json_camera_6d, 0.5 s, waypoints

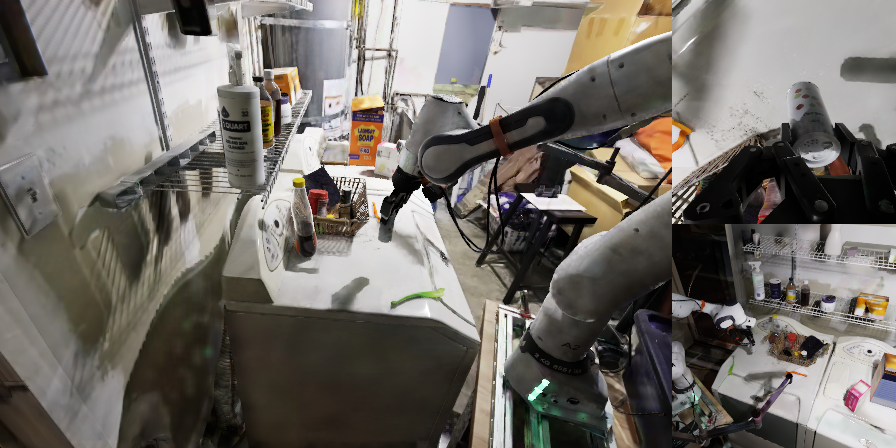R 147 -18 905, -25 72 65, -62 40 -68, 41. Camera 630, 6 -85 -53
{"arm": {"position": [0.147, -0.018, 0.905], "rotation": [0.746, 0.571, -0.343, -0.617, 0.396, -0.680], "gripper": 0.041}}

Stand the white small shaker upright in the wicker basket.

{"arm": {"position": [0.145, -0.018, 0.903], "rotation": [0.746, 0.572, -0.342, -0.614, 0.391, -0.686], "gripper": 0.001}}
